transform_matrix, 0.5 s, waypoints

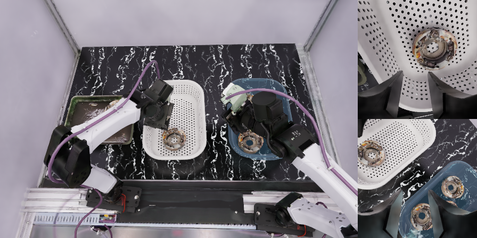R 251 -78 265, 60 63 -49, 79 -56 24, 41. L 255 162 119, 36 -10 -93, -14 -99 5, 40. Camera -161 -2 973, 47 10 -88, 13 -99 -4
right matrix: 0.125 0.791 0.599 0.251 0.537 -0.562 0.629 -0.078 0.834 0.243 -0.495 0.265; gripper: 0.041
left matrix: 0.923 -0.141 0.358 0.255 -0.113 -0.989 -0.100 0.162 0.368 0.052 -0.929 0.119; gripper: 0.040

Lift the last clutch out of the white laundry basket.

left matrix: 0.905 -0.138 0.403 0.261 -0.121 -0.990 -0.066 0.152 0.409 0.011 -0.913 0.126; gripper: 0.041
